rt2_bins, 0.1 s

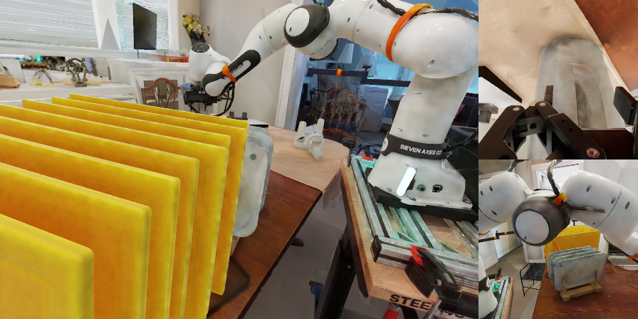R 795 -403 158, 28 -51 -81, 87 49 -1, 66. Camera 258 657 420, 25 -88 -41, -95 -30 7

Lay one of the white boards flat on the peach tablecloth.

0 128 128 128 128 128 128 63
